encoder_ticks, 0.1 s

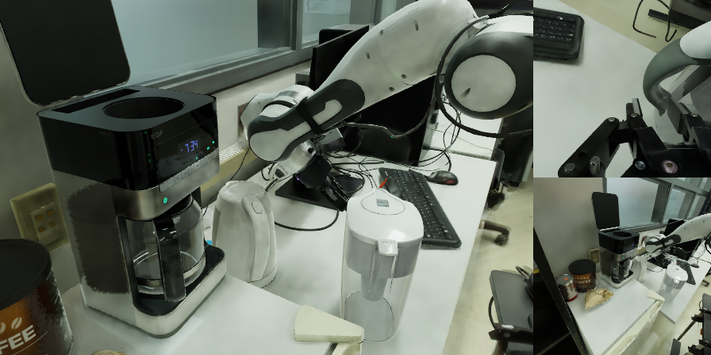R joints -18 62 -7 -62 -16 82 -40, 499 -313 173, -72 -8 -68, -28 94 19, 36. Camera 407 512 654, 31 -84 -44, -94 -35 0
1841,2751,1966,1344,1865,2986,1589,36

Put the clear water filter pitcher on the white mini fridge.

1831,2688,1966,1216,1859,3063,1597,36
